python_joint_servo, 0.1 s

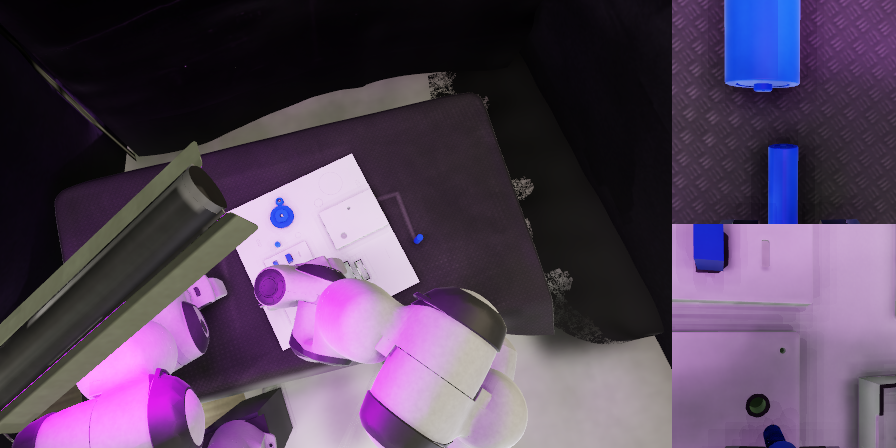R joints 47 12 -12 -153 -25 154 97, 311 -44 61, 1 -26 -96, 12 -96 26, 13. L joints -9 14 6 -161 -14 173 49, 357 255 39, -2 -1 -100, 13 -99 0, 24. Camera 194 -61 1257, 20 -7 -98, -32 -95 0
right.servo_j([0.828, 0.201, -0.202, -2.679, -0.428, 2.688, 1.693])
right.gripper.move(0.013)
left.servo_j([-0.158, 0.242, 0.103, -2.805, -0.250, 3.028, 0.849])
left.gripper.move(0.024)

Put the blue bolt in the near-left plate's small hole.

right.servo_j([0.825, 0.256, -0.199, -2.646, -0.423, 2.710, 1.687])
right.gripper.move(0.000)
left.servo_j([-0.108, 0.324, 0.057, -2.767, -0.271, 3.084, 0.880])
left.gripper.move(0.025)
